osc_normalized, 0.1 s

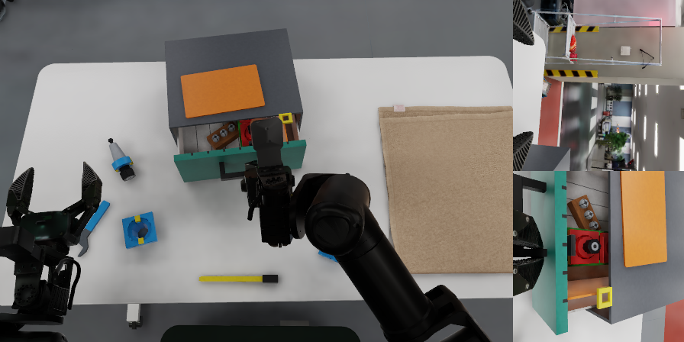R 509 -9 95, 64 8 -76, 11 -99 0, 10. L 490 366 173, 100 9 -4, 9 -99 4, 95. Camera 174 -3 850, 39 1 -92, 0 -100 -1

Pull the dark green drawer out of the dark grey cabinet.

[-0.094, -0.010, -0.003, 0.000, 0.000, 0.000, 1.00, 0.000, 0.000, 0.000, 0.000, 0.000, 0.000, -1.00]
